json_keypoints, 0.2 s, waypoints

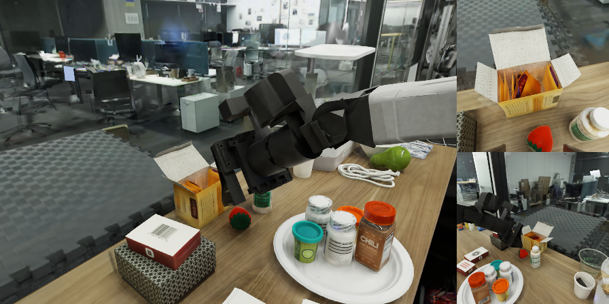R 617 9 89, 79 -19 -59, -23 -97 0, 72. Camera 341 381 374, 59 -71 -39, -77 -63 -1
{"arm": {"points": [523.0, 31.7, 159.8, 628.1, 53.4, 89.2, 606.7, -35.7, 89.4]}}

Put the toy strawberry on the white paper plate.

{"arm": {"points": [526.5, 26.4, 149.4, 630.7, 44.8, 76.3, 605.9, -44.4, 77.1]}}
